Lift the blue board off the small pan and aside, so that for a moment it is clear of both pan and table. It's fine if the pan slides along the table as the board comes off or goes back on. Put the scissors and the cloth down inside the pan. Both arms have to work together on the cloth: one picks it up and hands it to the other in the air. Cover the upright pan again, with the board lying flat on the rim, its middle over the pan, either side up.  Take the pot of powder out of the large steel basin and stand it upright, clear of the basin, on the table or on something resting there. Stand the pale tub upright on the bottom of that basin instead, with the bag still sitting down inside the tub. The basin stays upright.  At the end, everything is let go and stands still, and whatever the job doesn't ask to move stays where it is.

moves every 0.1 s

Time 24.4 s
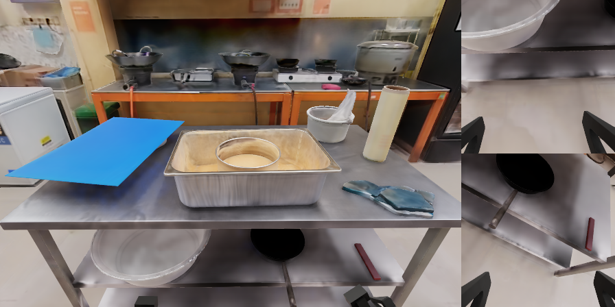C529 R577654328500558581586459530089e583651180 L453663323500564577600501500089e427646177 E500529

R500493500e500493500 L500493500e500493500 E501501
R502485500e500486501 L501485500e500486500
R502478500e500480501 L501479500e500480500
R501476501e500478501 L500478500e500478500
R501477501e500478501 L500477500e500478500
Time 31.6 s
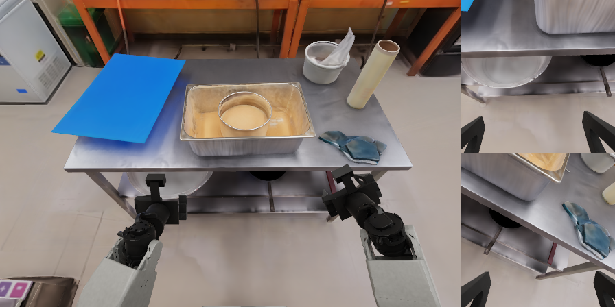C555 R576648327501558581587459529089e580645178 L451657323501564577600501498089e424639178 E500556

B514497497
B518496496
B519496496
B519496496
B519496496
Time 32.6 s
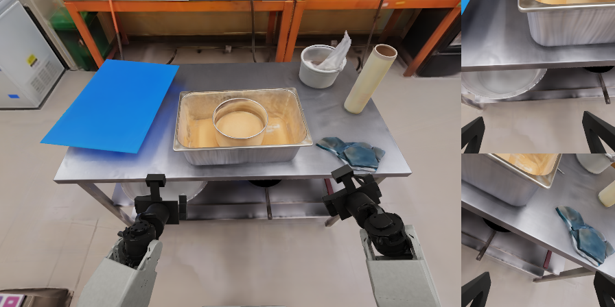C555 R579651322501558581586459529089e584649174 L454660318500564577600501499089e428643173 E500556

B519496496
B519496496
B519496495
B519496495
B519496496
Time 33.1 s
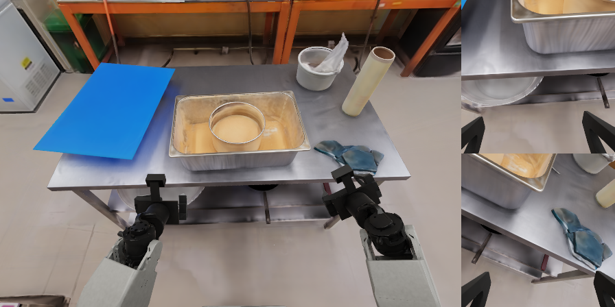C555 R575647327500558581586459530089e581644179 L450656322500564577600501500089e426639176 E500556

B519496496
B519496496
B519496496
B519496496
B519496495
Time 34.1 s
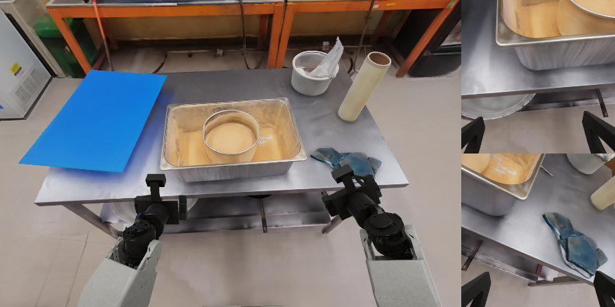C555 R577648327500558581586459530089e583645178 L452657322500564577600501500089e427640176 E500556

B519495495
B519495495
B519496496
B519496496
B519496496
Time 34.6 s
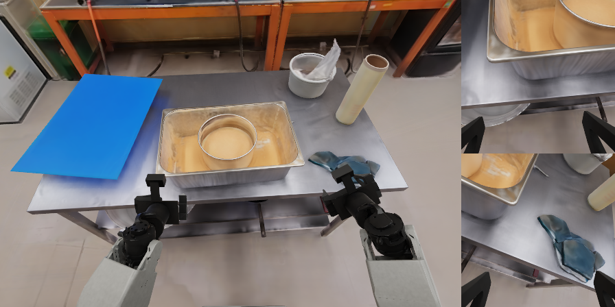C555 R580646329499558581586459531089e589643181 L456655322499564577600501501089e433638176 E500556

B519496496
B519496496
B519496496
B519496495
B519496495
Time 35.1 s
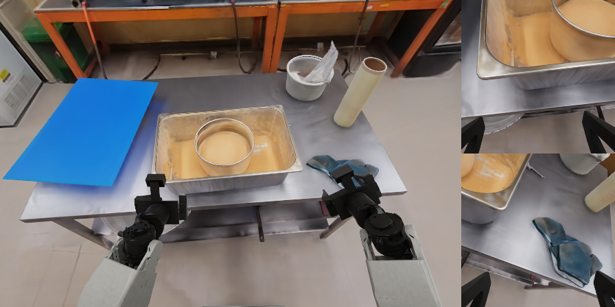C555 R576648327500558581586459530089e582645178 L451657321500564577600501500089e426640176 E500556

B519496496
B519496496
B519496496
B519496496
B519496496
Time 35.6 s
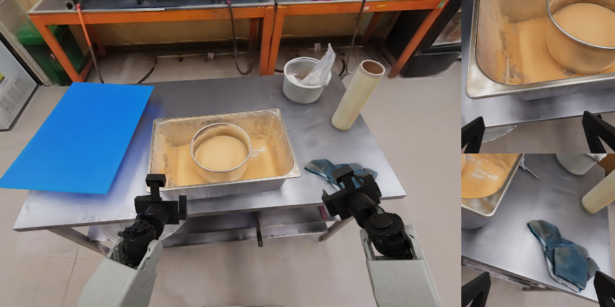C554 R574647329500558581586459529089e580644180 L450656324500564577600501499089e424638179 E500556

B519496495
B519496496
B519496496
B519496496
B519496496
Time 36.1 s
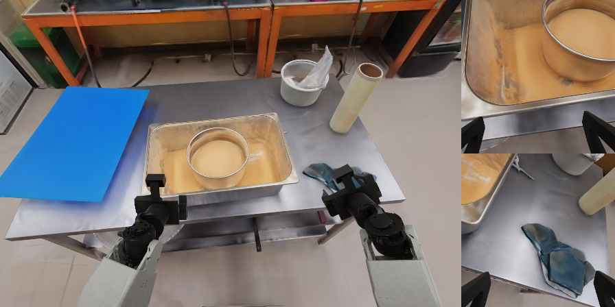C555 R573645326501558581587459529089e578643177 L449654322501564577600501498089e422637177 E500556

B519496495
B519496495
B519496496
B519496496
B519496496
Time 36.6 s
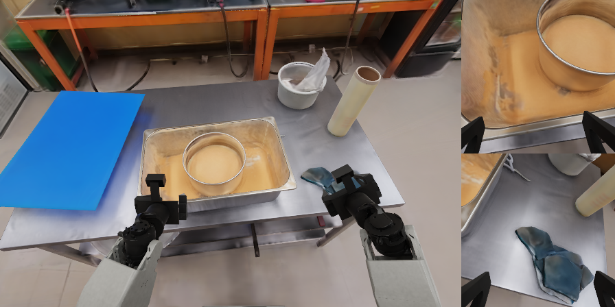C556 R580651324501558581587459528089e583648175 L455660321501564577600501498089e427643176 E500556

B519496496
B519496496
B519496496
B519496496
B519496496
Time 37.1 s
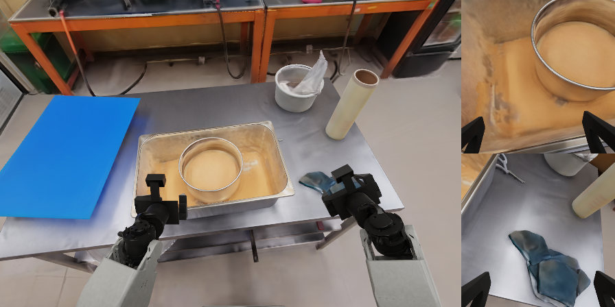C556 R578648327501558581586459529089e583645178 L454657322500564577600501499089e427640177 E500556

B519496496
B519496495
B519496496
B519496496
B519496495
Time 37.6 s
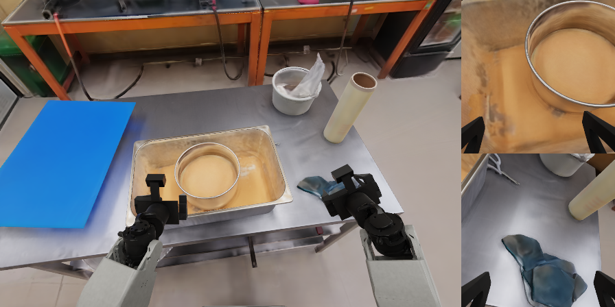C556 R579652321500558581586459530089e586649172 L455661315500564577600501500089e430644170 E500556

B519496496
B519496496
B519496496
B519496496
B519496495
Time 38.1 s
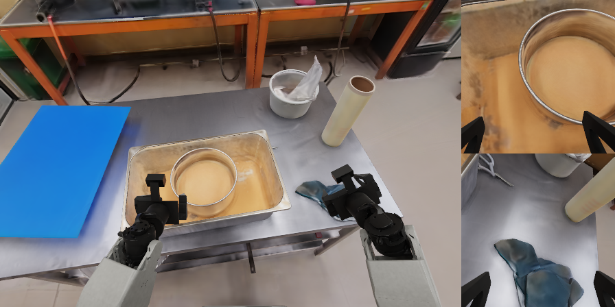C555 R581649329500558581586459529089e586647181 L456658325500564577600501499089e431641179 E500556

B519496495
B519496496
B519496496
B519496496
B519496496
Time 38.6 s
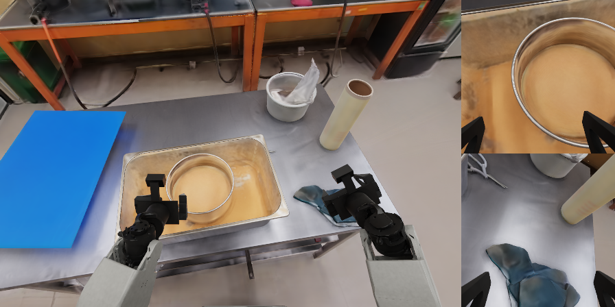C556 R577649327499558581586459530089e584646178 L453658321499564577600501500089e429641175 E500556

B519496496
B519496496
B519496496
B519496495
B519496495
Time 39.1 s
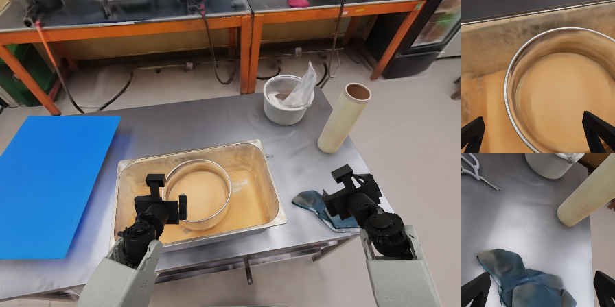C556 R577650324501558581586459529089e582647175 L453659320501564577600501499089e426641174 E500556

B519496496
B519496496
B519496496
B519496496
B519496496
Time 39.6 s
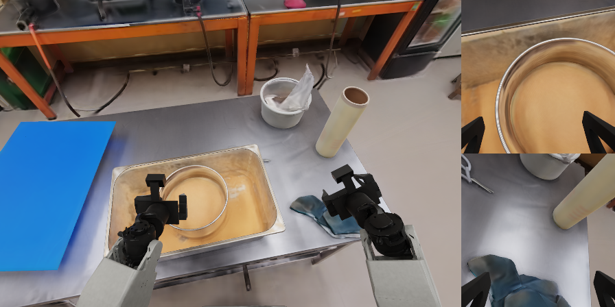C554 R577648329500558581586459530089e584645180 L453657323500564577600501500089e428639178 E500556

B519496496
B519496496
B519496496
B519496495
B519496495
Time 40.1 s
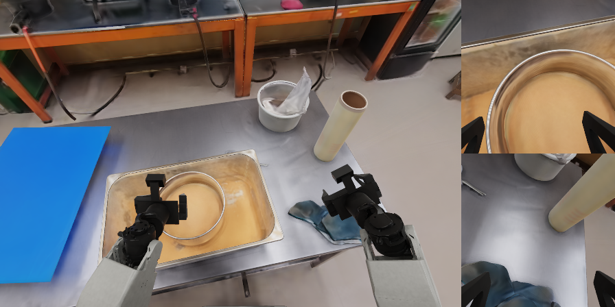C555 R576649327500558581586459529089e582646179 L452658322500564577600501499089e426641177 E500556

B519496496
B519496496
B519496496
B519496496
B515497497
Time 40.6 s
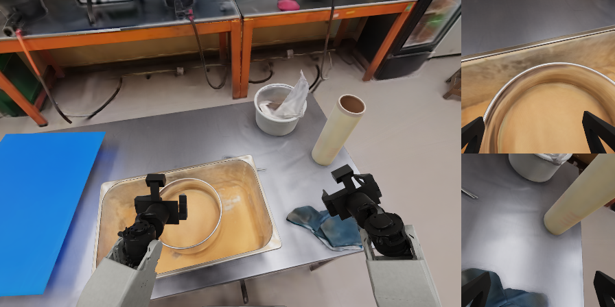C555 R577649326500558581586459529089e583646177 L453658321500564577600501499089e427641175 E500556

B510498498
B505499499
hold
hold
hold
R504496496501497504500 L514496503498505500500
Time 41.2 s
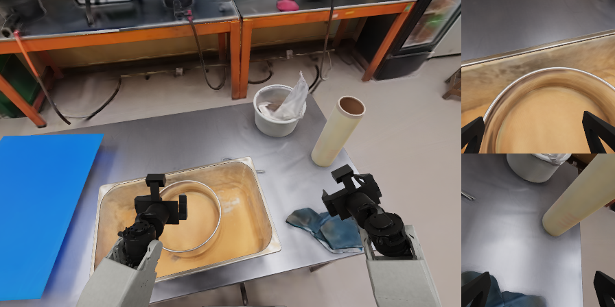C556 R575648324499558581587460530089e582645175 L452658319500565576600501499089e424640176 E500556

R508492491502494507500 L528492506497510500500
R516488484502491510500 L547483513496517500500e473500542
R517487479502487513500e509490480 L555477517495520502500e442489569
R520486478503487514500e509490481 L559473520495523503500e423476594
R520486478503488515500 L564472521494526504500e421465614
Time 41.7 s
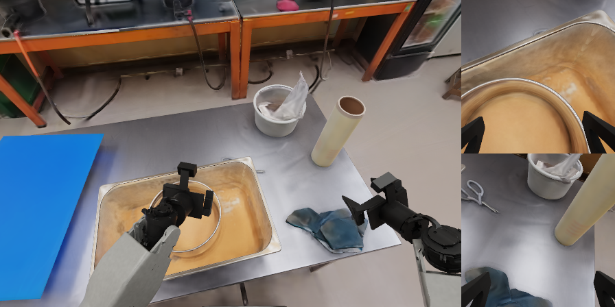C556 R584641316471550582587478545089e586642168 L474653323519570569597498475089e413640193 E500556

R516488478503486515500 L575473521492530504500e427454634
R518489479503487514500 L587472521490534504500e434443654
R522489479502488514500 L596477520488538506500e444432669
R519488479502487514500 L606480519486543507500e454420684
R516491484502490511500 L615490515486548510500e466413692
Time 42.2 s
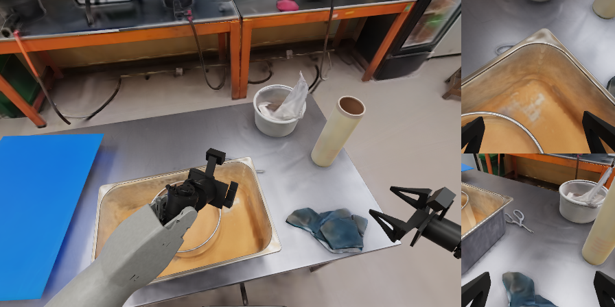C556 R591634306442534574578496563089e592639164 L491648326533571562591495458089e404636213 E500556

R513494489501493508500 L623500512487553513500e479404701
R506497494500496504500 L631515505488558516500e493397706
R503499498 L637530499488562519500e510395709
L643544494489567522500e527391712
L649559489490571525500e546386715
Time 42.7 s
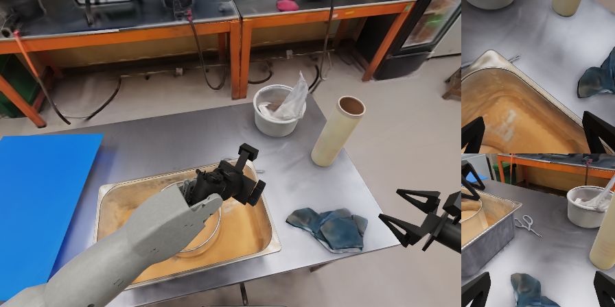C556 R594632303435529570573501568089e595638164 L513647327547573551578493438089e403631236 E500556

L654572485492575527500e567381718
Re499498500 L660584482493579530500e589376717
R500503501e497494499 L667593477494584532500e614371715
L671602476496589535500e639371709
R499496500 L664610477498588536500e649379696
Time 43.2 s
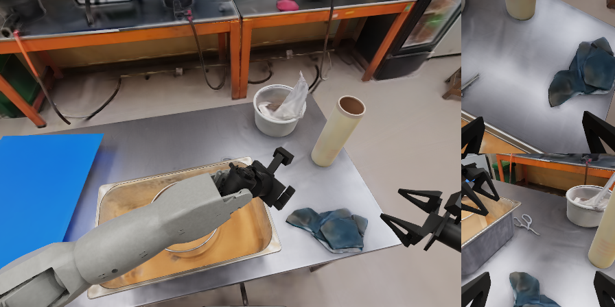C556 R595632303435529570573501568089e595638164 L534649324557573537563490423089e408625255 E500556

R499498500 L656618478499588537500e659388682
Re499501500 L639618481500583537500e653397666
Re500506500 L621616487502577536500e646408650
R500503500 L602613491504571536500e637416634
R500504500 L584602496505564534500e626420617
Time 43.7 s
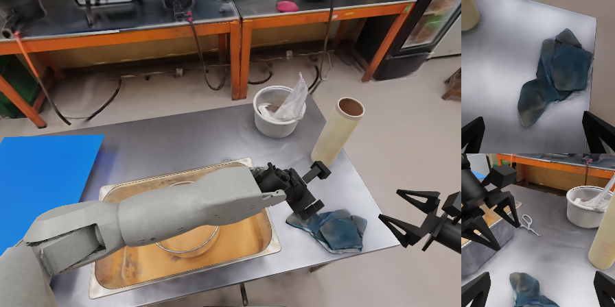C555 R594633303435529570573500568089e595638164 L558660318562576516537490408089e421617276 E500556

L565588501506556532500e613426600
L546571508507547529500e596433584
L529557513507538525500e578441566
L516542516507528521500e560452550
L507527518506519515500e543464535
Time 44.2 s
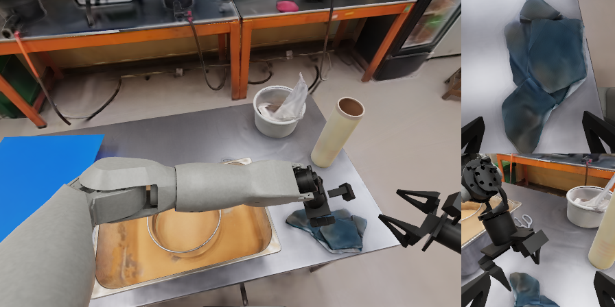C555 R594633303435529570573500568089e595638164 L571677315550587497503495400089e440605294 E500556

L504511517505510508500e525478521
L504498512503502502500
L502497504
L497505498
L498504499
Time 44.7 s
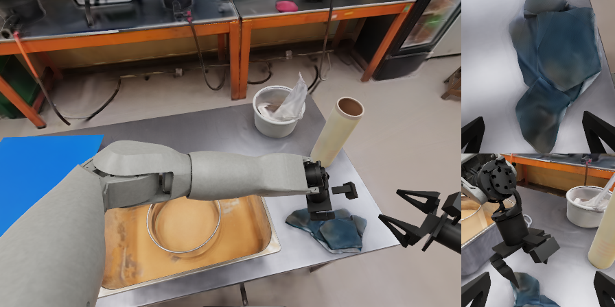C555 R594633303435529570573500568089e595638164 L572679319543590497494500400089e448599299 E500556

L498502500
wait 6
L502510499
L505519497500499500500
L509532495500498500500e511530483
L513540490500498500500e516538477
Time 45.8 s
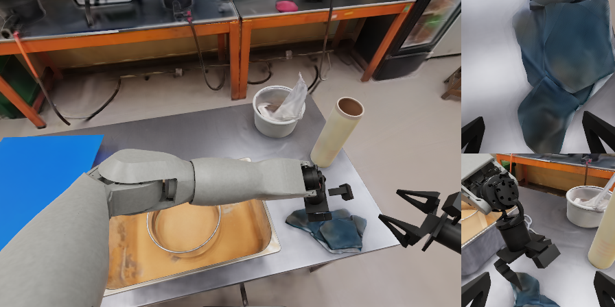C555 R594633303435529570573500568089e595638164 L573686321543590500497501400089e449603296 E500556

L513544486499498500500
L510543486498498500500
L508531493
L505524501e510521483
L503516503e506520484
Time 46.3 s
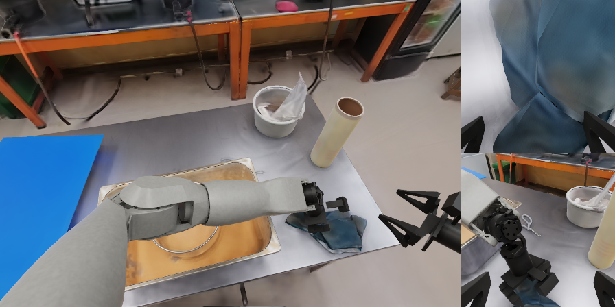C555 R594633303435529570573500568089e595638164 L576702319543590501500501400089e455615288 E500556

L502516497
L501513490499501500460
L503504496500501500460
L503500500501501500460
L501502502501500501460
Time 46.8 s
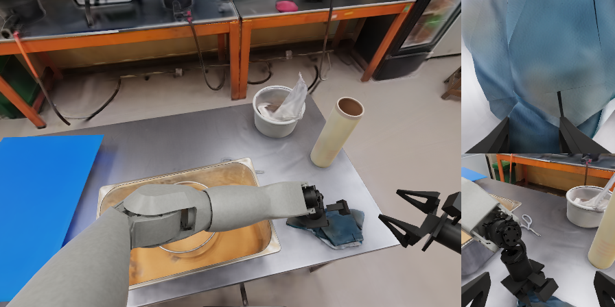C555 R594633303435529570573500568089e595638164 L577705316544590498499499400035e456618285 E500556

L499503502501500501460
L499502502501500501471
L499502502501500501471
L499502501501500500471
L499502501
